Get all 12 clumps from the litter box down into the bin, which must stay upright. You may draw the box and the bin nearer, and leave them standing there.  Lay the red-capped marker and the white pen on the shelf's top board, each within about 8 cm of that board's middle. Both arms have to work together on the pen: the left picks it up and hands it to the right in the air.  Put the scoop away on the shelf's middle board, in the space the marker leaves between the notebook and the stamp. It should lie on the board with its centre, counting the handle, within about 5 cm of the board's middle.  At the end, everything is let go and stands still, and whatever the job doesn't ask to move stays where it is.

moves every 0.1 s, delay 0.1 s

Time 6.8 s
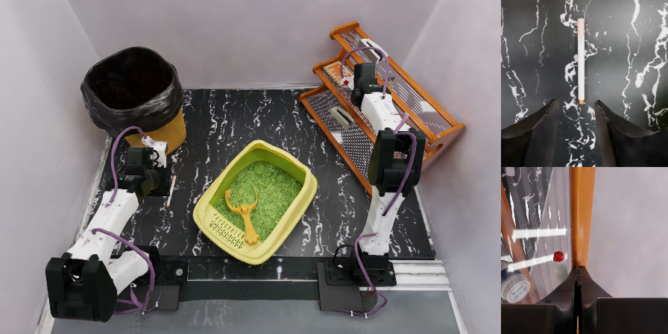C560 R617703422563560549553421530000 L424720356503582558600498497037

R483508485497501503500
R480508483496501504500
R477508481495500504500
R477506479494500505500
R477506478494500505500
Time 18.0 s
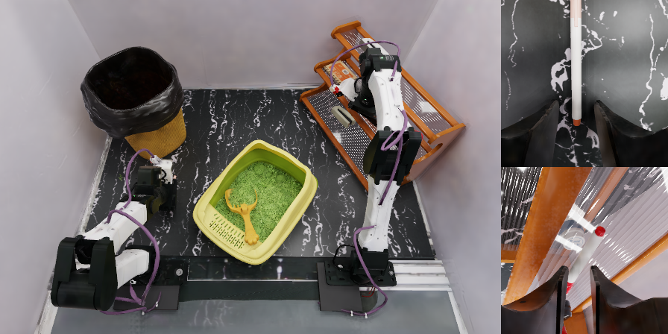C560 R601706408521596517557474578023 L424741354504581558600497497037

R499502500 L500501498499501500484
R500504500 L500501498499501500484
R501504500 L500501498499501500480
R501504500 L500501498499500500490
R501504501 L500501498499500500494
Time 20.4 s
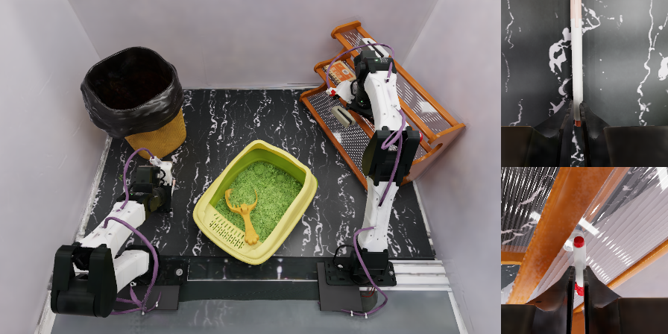C560 R600707408525595517554471579009 L424738350504585552600498496008

R495485497503501498492 L502482516507500500493
R497485496503501499492 L502483517508500499493
R497485496503501499492 L502482520509500499493
R497485496503501499492 L503481522510500499493
R497486496502501499492 L503483521510500499493
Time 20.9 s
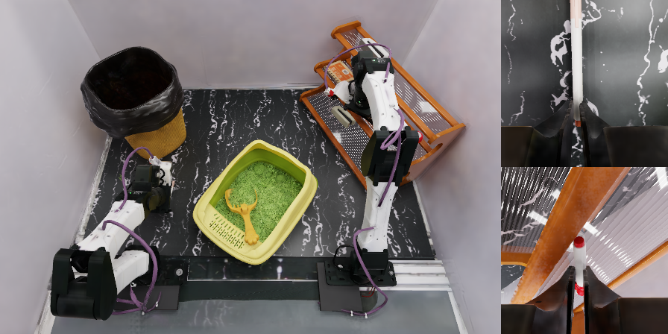C560 R599707408526595518554471579009 L424737349504586550600498496008

R497486497 L502488516508500499493
R497487497 L502493510506500499493
R498489498 L501496506503500499493
R502492500 L501498503
R505496502 L501499501
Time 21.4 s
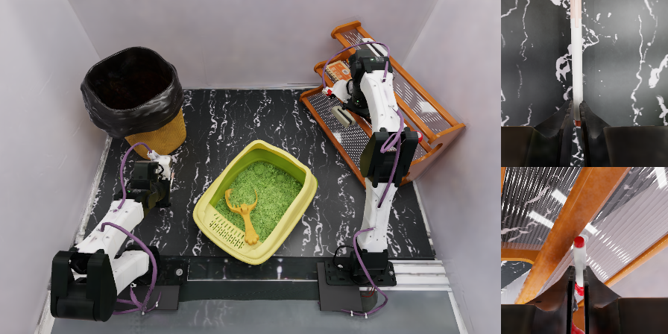C560 R597704407526595518554470579009 L424733353504582557600498496008

R505499502
R504502501
R503503501
R503503501
R503503501
R502504501
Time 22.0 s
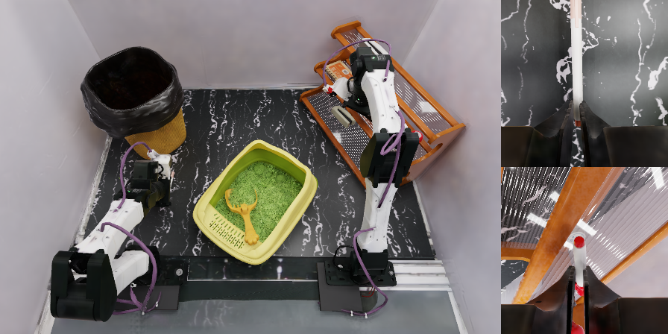C560 R597702407526595520554469578009 L424733354504582557600498496008

R501504500
R500504501
R500504501
R500504501
R500504501 L500502499
R491504495500500497492 L500489499
R481503489500501494492 L501475499
R472498482501502488492 L512463500500507500493
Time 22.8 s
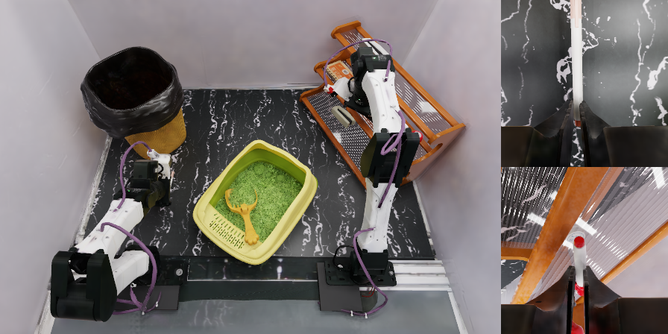C560 R597704407526595518555470578009 L424732354504582557600498496008

R463483480505503483492 L523457500500513501493
R461466478510504480492 L534462497498520501493
R469453479514507476492 L541468495496525501493
R489437482521511476492 L541473494495527502493
R504426486527513476492 L542476494494529502493
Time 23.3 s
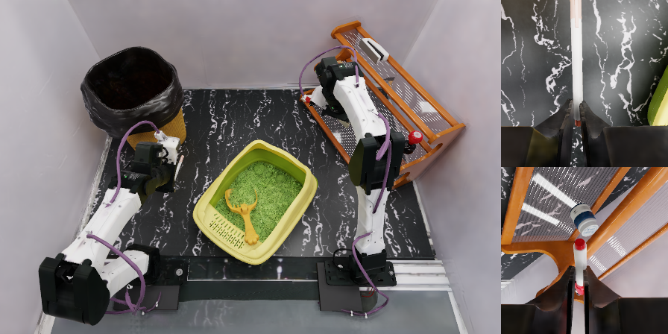C560 R583699402543587522547457577009 L434713359515579560598498479008

R515416492533514478492 L543474495495529502493
R519410496537514480492 L543472496496530502493
R530411502538515483492 L543472496496530502493
R537416507538514485492 L543473496496531502493
R548432517534514488492 L542473495496531502493
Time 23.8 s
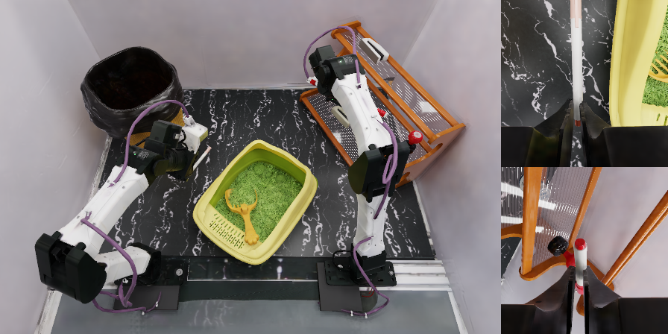C560 R587674402563566540544426551009 L451699363533580551585499447008

R558445526532513491492 L542473495496531502493
R563462535525511493492 L542473494496531502493
R560477541520507494492 L542473493497531502493
R542493537511503496492 L539476492496530503493
R526511535503500497492 L536478491496529503493
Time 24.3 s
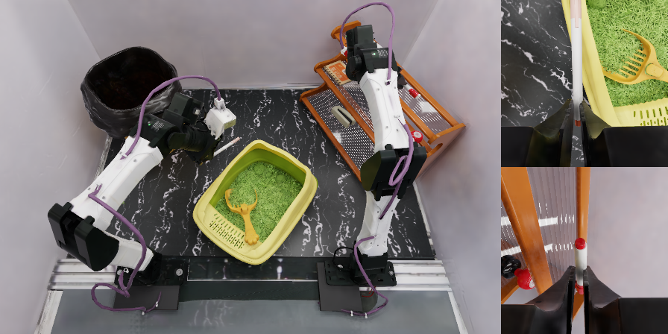C560 R610661410574549546544413522009 L468685368547580538562500422008

R511520528497498499492 L527485490496524503493
R503521522495497501492 L519492488495519502493
R500510514 L509500485495513502493
R499502507 L504503486495509502493
R500499502 L503505488496507501493
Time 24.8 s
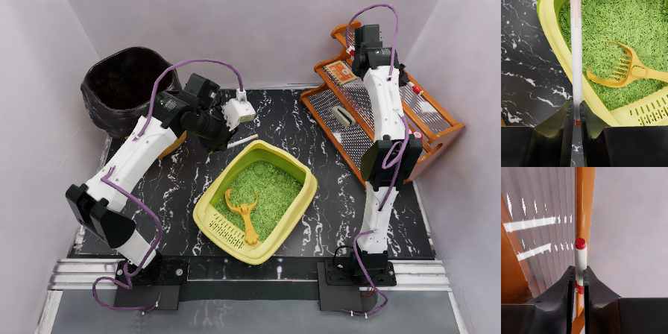C560 R615667418574551545544414526009 L478678369553581527544501410008

R500498501 L503505490496505501493
R501498501501500499514 L504505492497505500493
R501498501501500499513 L504505493497504500493
R501498501501500499511 L504504494498504500493
R501498501 L502503496498502500493
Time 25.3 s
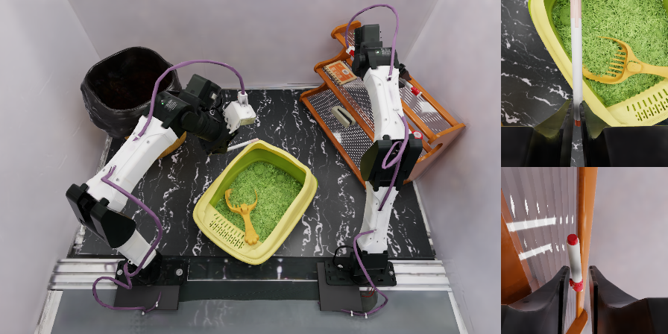C560 R615667418573551545544414526020 L478678367553582523541499409008

R501498501 L501503497
R500498501 L500502499
hold
hold
hold
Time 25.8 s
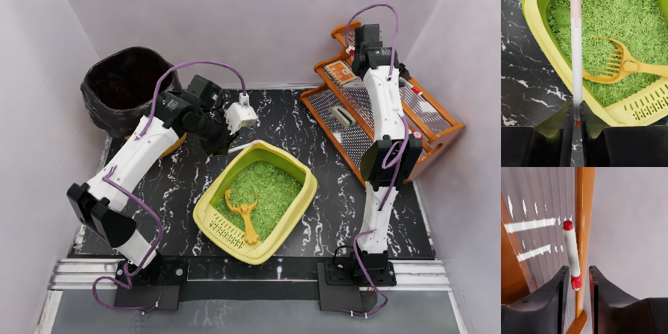C560 R615667419573551545543414526021 L479679366553582521539498408008

hold
hold
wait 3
R496491493
R491484487
R486475480
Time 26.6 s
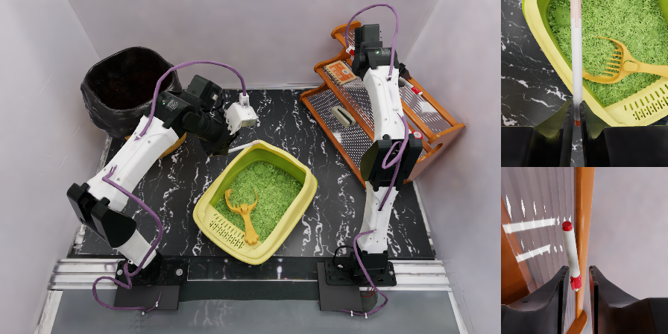C560 R615667418574550545543414526021 L479679366553582521539498408008

R483466474
R466467477502490505500
R453475480502480509500
R442487485502470514500
R435491494504463518500
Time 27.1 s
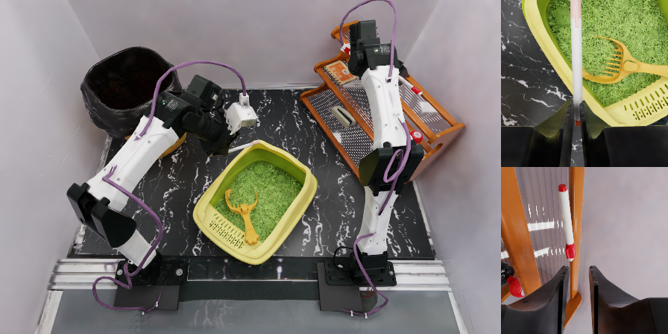C560 R608660413571551548543414528021 L479679366553582521539498408008

R431494504507459520500
R428499511507456520500
R425506512507454518500
R422507511508453517500
R420505507511452516500
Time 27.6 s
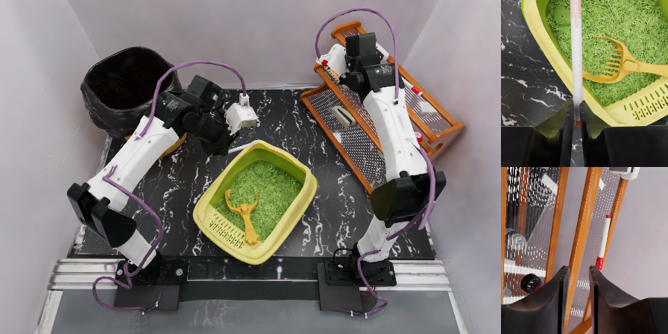C560 R584661410531560574543422546021 L479679366553582521539498408008

R419501505514452515500
R419499501516451514500
R419498498517451513500
R420497493519450512500
R421497487520450512500
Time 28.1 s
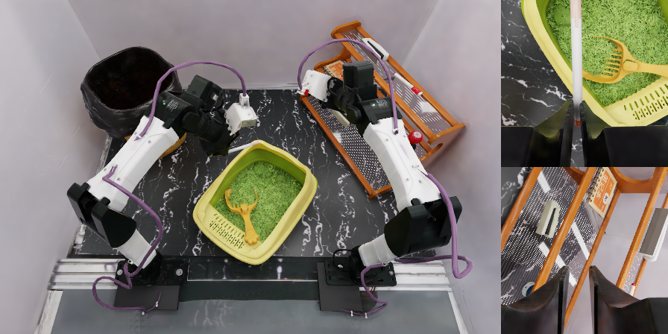C560 R560669408484555582529423557021 L479679366553582521539498408008

R423495477521450511505
R425493469523450511505
R428491459525451510508
R431492452526451510505
R434492446527451509508
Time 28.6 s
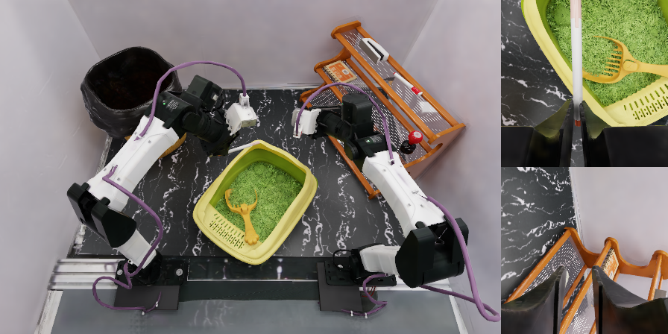C560 R538677397440537571510416553028 L479679366553582521539498408008

R437492442527451509505
R438494440527451508508
R439495437527452508505
R436494445524458508506
R433494453521463507500
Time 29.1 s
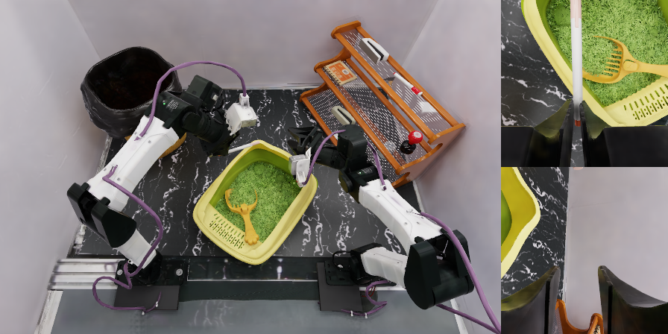C560 R517681378410518540496405532039 L479679366553582521539498408008

R435491471515474506500
R441495487510483504500
R454497497506491503500
R463491503505495503500
R477486505505498503500
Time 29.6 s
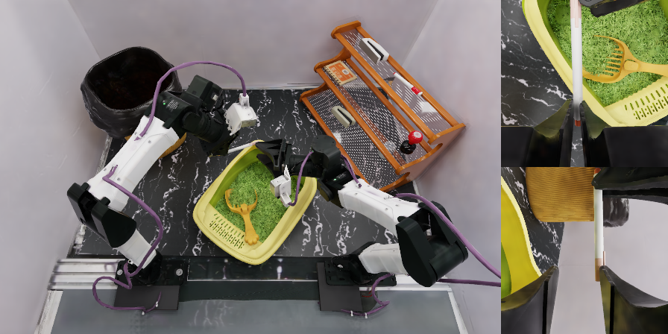C560 R495682367402511517493402519041 L478679366553582521540498408008

R486488505504499503500 L501499499
R491490502502498502500 L501499499
R492492500502497502500 L501499499
R491494498501496501460 L501499499
R491494498501496501460
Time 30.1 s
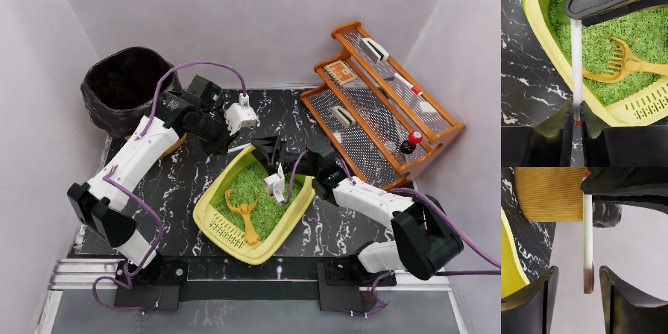C560 R492681369402509519494401516041 L478679367552582522540499408008

R492495498500496501473
R494498497500497500492 L502498499
R495498497500497500492 L503498499
R496498496500497500492 L503498498
R496498496 L503498498
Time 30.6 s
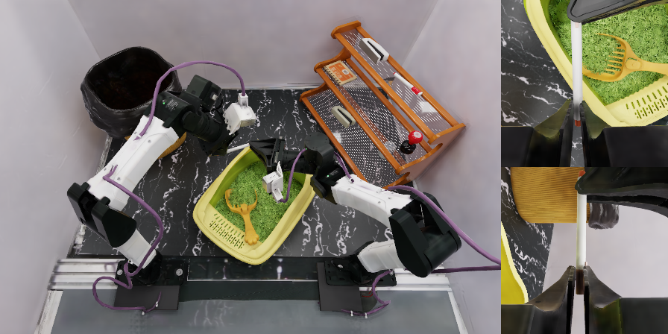C560 R491680370402508518495401515009 L477679367552583522541498409008

R497498496 L504498498
R497498496 L504498498
R498498496 L504498498
R498498496 L504498498
R498498496 L504498498
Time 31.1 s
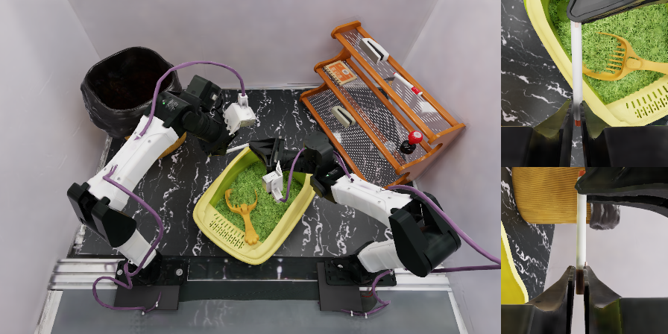C560 R491680370402508518494401515009 L477680367551583522541498409008

R498498496 L504498499
R498498497 L504498499
R498498497 L504498499
R498498497 L504498499
R499498497 L504498499
R499498497 L504498499
R499498497 L504498499
R499498497 L504498499
R499498497 L504498500
R499498497 L504498500
R499498498 L504498500501502498537
R499498498 L504498500501502498537
R500498499 L502498501501501499531
R508505510499506499492 L489502507501496503500
R511508515498509499492 L483504508501494505500
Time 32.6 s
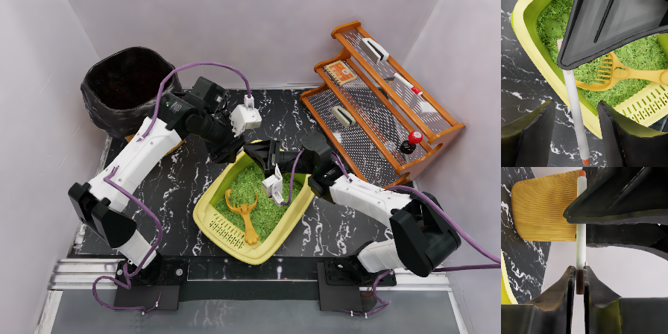C560 R487677365401506509495401513009 L483678364558580517534495406044

R510508514498508499492 L484504507501495506500
R509508512498507499492 L485504506501495505500
R507509509498506498492 L488503504501496505500
R504509504498504498492 L492503501500498504500
R517505506498502499492 L491498498499499503500
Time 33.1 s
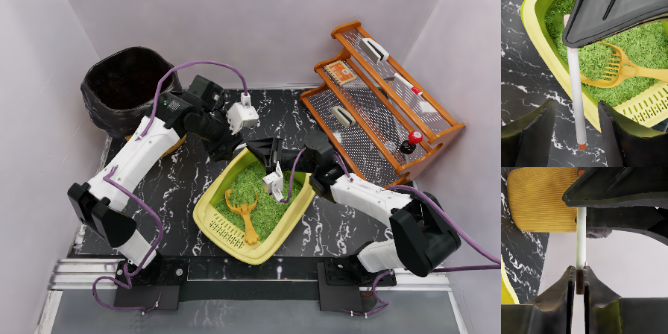C560 R489677368401506514496401513009 L480679366555581521538498408044

R530500510 L490492496
R545493518496502499492 L484488498500497500500
R550485519495501500492 L480483501502495498500
R548480522489504501492 L472487507504488495500
R544475528484508503492 L465490510506483493500
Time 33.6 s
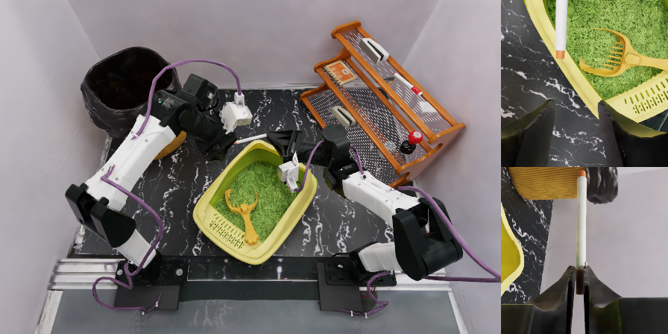C560 R506678379404508526496402518009 L474678367551583522543497410044

R541472534478512504492 L461497512507479492494
R541474537475515505492 L463500517508476491494
R543478539471517505492 L467501523508475491493
R546485541469518505492 L468501526508475490500
R551490538467520506492 L468500527509475490500
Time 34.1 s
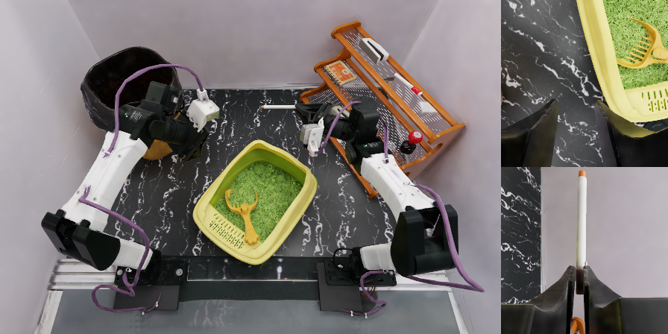C560 R526666396411510545507406535009 L456680369547579540566499425037

R555490533467521507492 L467500526509475490500
R558488524468521508492 L474497522509480492500
R559485518470520509492 L482494520508484493500
R560485514471520509492 L493493516507490494500
R560486511471520510492 L499494512505494495500
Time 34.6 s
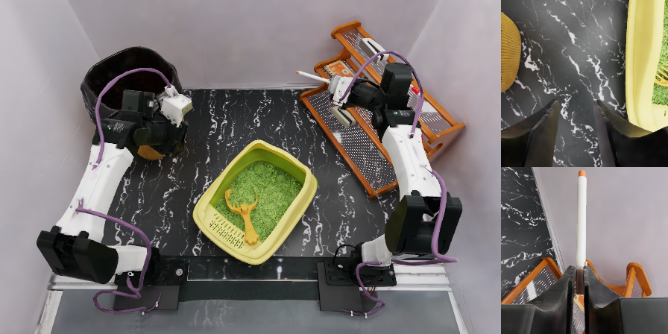C560 R548658411425518563526419553009 L443683373539574555583498444036

R560488509471520511492 L502494509504497496500
R560491506470521512492 L503494507504498497500
R557500499470522514492 L503494506504499497500
R553508494469524516492 L503494506503499497500
R547518486469525517492 L503495505503499497500
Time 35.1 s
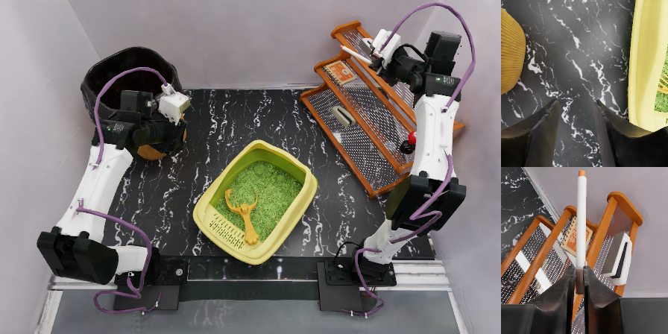C560 R579650419446530578553440560009 L442682375538571559585498447036

R543521484470525518492 L503497503
R541524482472526518492 L502498502
R540524481473526518492
R532527486478522515492
R525530491483517513492
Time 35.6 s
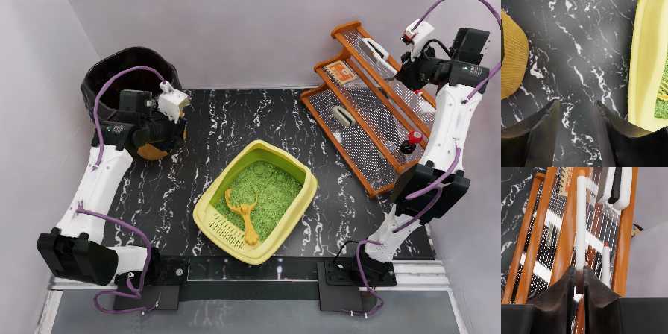C560 R600657415466547581580470551009 L443681376539569561586497449036

R513529495489509509492 L501500499
R505527499493504507492 L501501499
R501518501497501504492
R499507503
R498498503
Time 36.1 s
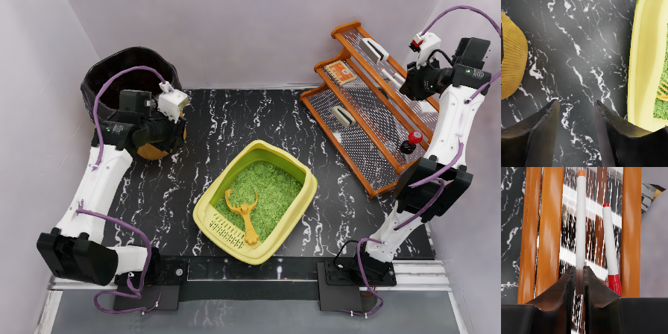C560 R606669413471556578588483544009 L443681376539569561586497448036

R498495502
R497495502502499502514
R497496501501499502513
R497496500501499502511
R497497500
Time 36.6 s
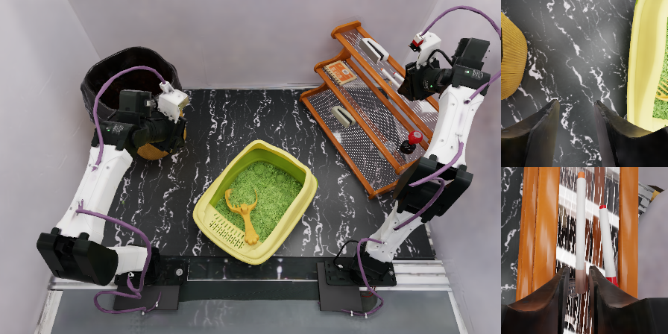C560 R606669414472555579588483543021 L443681376540569561585497448036

R497497500
R497497500
R498497500
R499497500
R499498500
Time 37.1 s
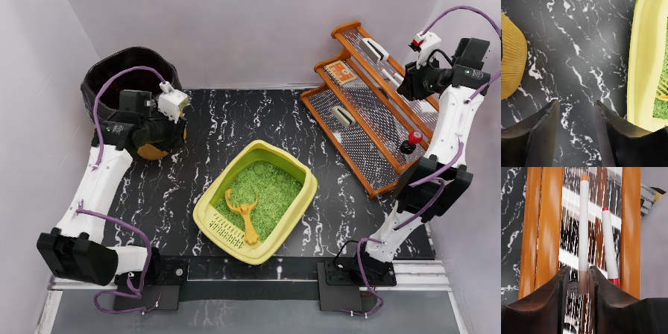C560 R606668414470554579588484544021 L443681376540569561585496448036

hold
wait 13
R500491492
R500483485
R499475476
R498472468
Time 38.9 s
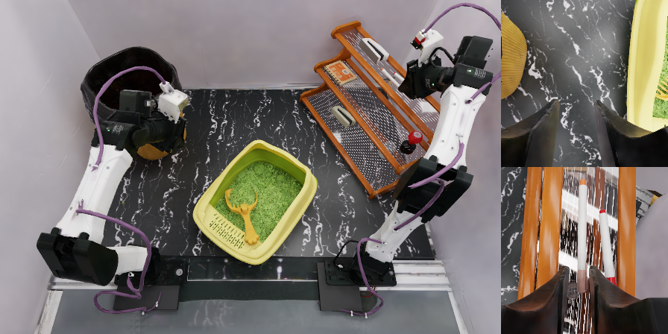C560 R606665413471553580588483544021 L443681376540569560585496448036

R481482465494499501500
R466490465491499502500
R458500468489499503500
R453508472486501503500
R455516474484503504500
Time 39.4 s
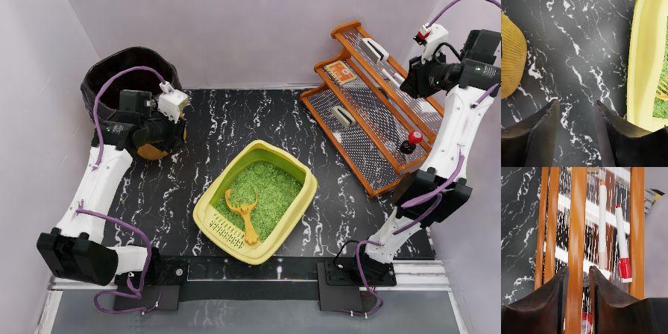C560 R599656405470554579588484545021 L443681376540569560585496448036

R457524475482505504500
R470525480484506503500
R472523480484506502500
R470521480484507502500
R463522478483506502500
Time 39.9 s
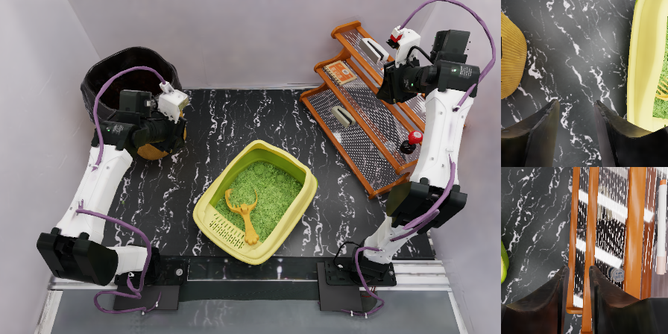C560 R583659399468562572589493545021 L443681376540569560585496448036

R470519479485505502500
R471519478486506501500
R472519477485507501500
R464521475484507500500
R471518479486506500500
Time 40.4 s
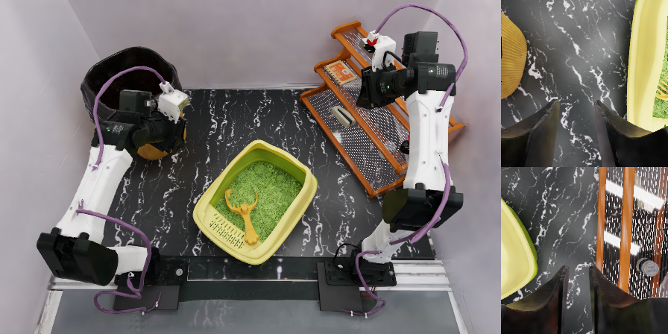C560 R569663394467569564590502544021 L443681376540569560585496448036

R474520477487507499500
R476521475487508498500
R471523471487508498500
R475518476490506498500
R479519475490507497500
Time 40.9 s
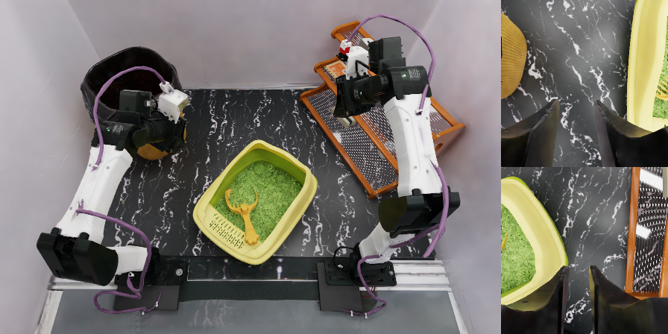C560 R554668387467576556591508542021 L443681376540569560585496448036

R480520475491508496500
R473524471491508495500
R479520476493506495500
R483518478495508494500
R484518479496509493500
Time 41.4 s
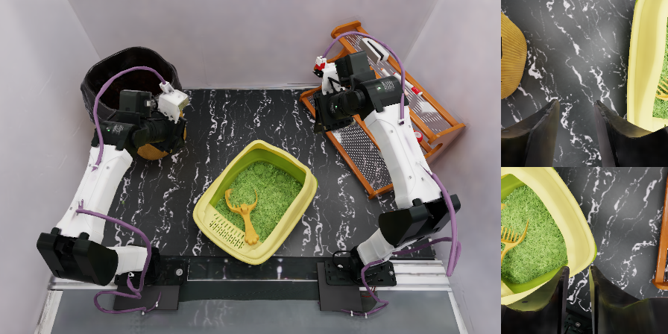C560 R542673378469581550591511539021 L443681376540569560585496448036

R479523474496510492500
R483519478497507494500
R485518480498509494500
R486518481499510493500
R480521477498510492500
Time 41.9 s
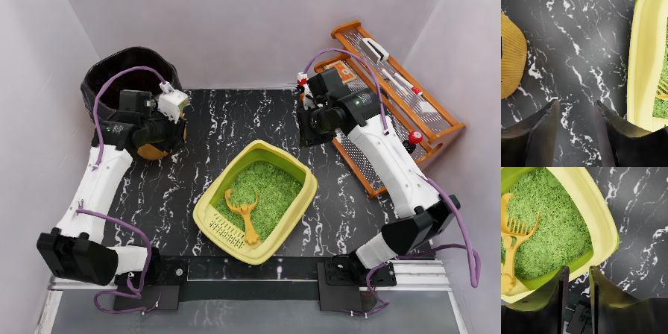C560 R532679369475585547594509534021 L443681376540569560585496448036

R484519480498507493500
R487519481499509493500
R489522480500510492500
R483525474500509492500
R487520479501507493500
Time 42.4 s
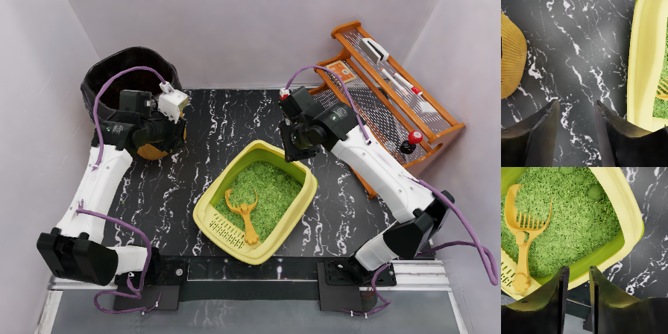C560 R522684359480587545595506530021 L443681376540569560585496448036

R490518480503508494500
R491519480506509494500
R487523473506508494500
R491518478506506495500
R493516481509507497509
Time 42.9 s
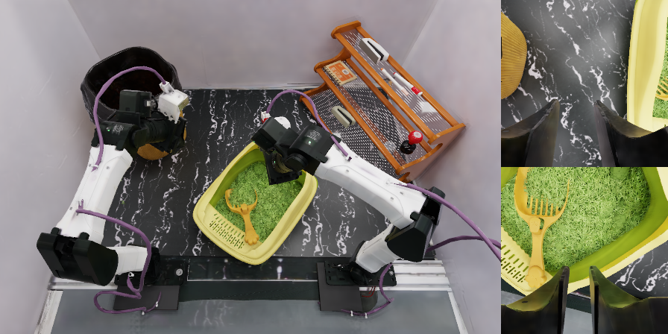C560 R512690347484587546596503529021 L443681376540569560585496448036

R495515480511508498509
R491518472513507498507
R494514479511506498500
R495514482512507498506
R496515483514508498506
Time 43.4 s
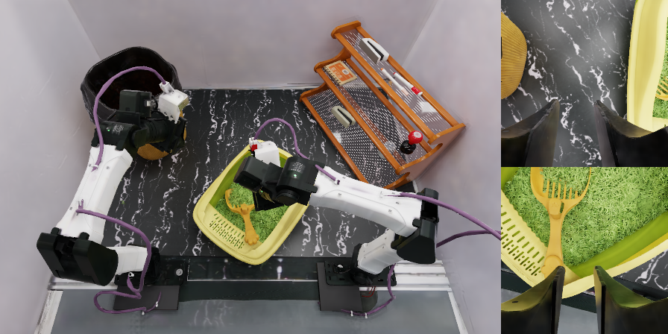C560 R505695335483584551596503528030 L443681376540569560585496448036

R494518477515507498500
R496516481514505497500
R498516488514506497505
R500516494513507497505
R500519492513506495500
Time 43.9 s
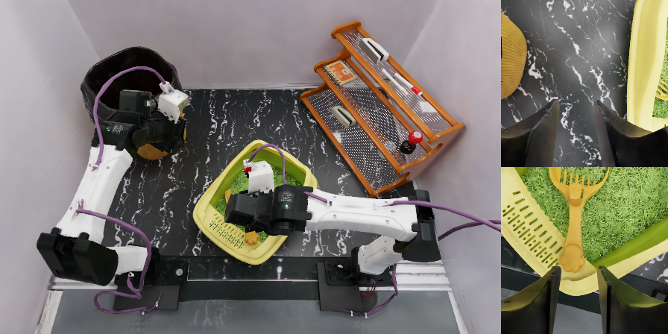C560 R500698325480578559596504526038 L443681376540569560585496448036

R501518492512505495500
R503516496512505494500
R506514500511505494500
R508512503511504493500
R510512503510503493500
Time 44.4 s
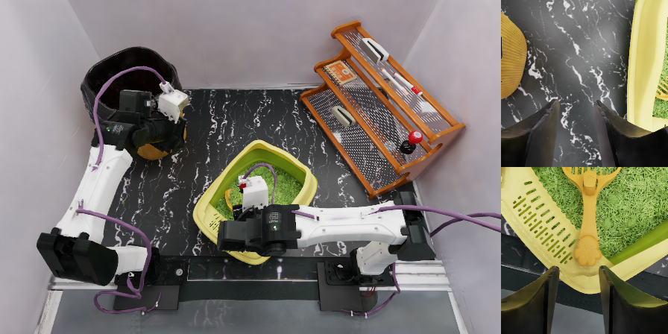C560 R495701319480575563597506524040 L443681376540569560585496448036

R510511503510502492500
R510512502510502492500
R510513502511502491500
R511511504510502491500
R513509507510502491500
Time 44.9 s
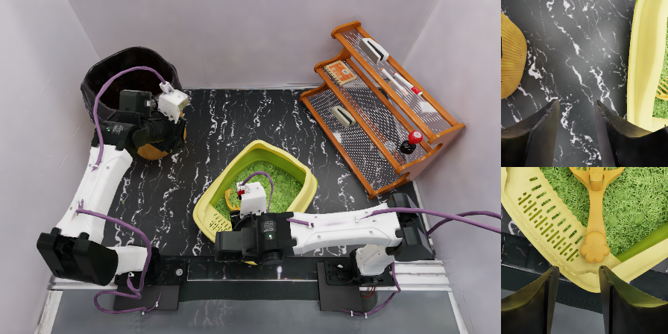C560 R494702317480573565597506523040 L443681376540569560585496448036

R515507510509502491500
R515506510509501491500
R515506510509501491500
R515506510509501491500
R514507509508500491500
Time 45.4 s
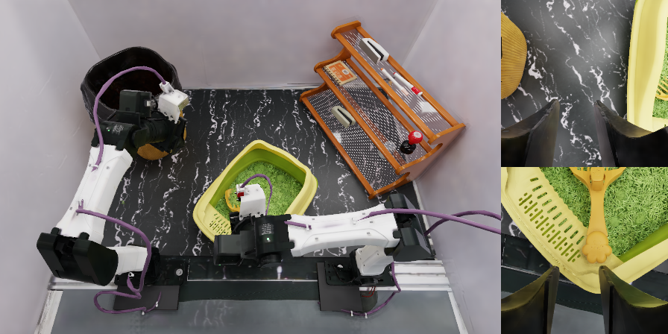C560 R494703317481572567597506522040 L443681376540569560585496448036

R511506506506500493500
R507503504504500496500
R503499502
hold
hold
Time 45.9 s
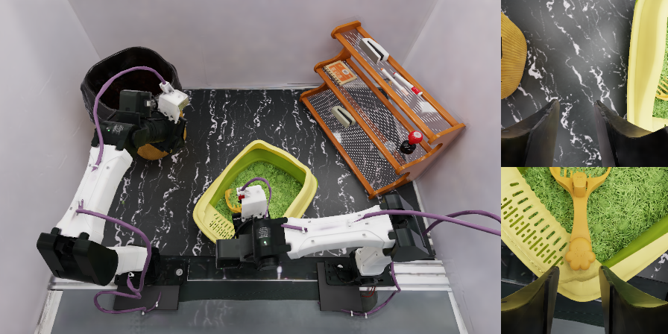C560 R497704319486569571598497521040 L443681376540569560585496448036

hold
hold
R497509507496500500500
R496518515493500499500
R493529523489500498500
R488534527485500499500
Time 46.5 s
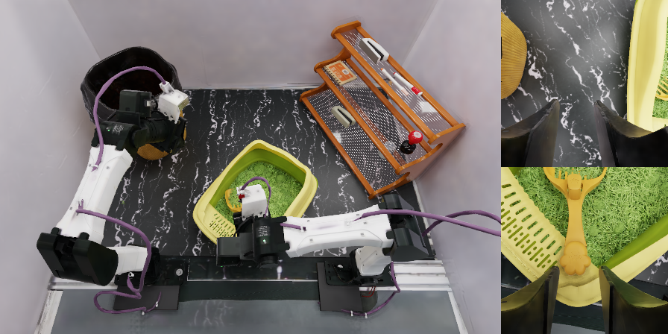C560 R499707322489569571598495520040 L443681376540569560585496448036

R485527516487498501500
R483528511487496502500
R483526507488495503500
R484522505489495503500
R486521506491497503500
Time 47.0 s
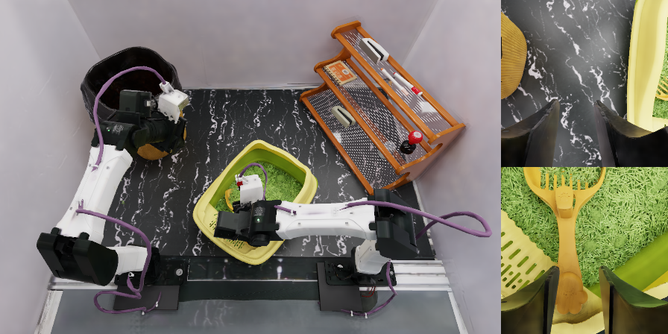C560 R499717329493577563598493519040 L443681376540569560585496448036

R486519503492497504500
R487515501494497504500
R488515501494497504500
R488513502494498504500
R491515501494498503500
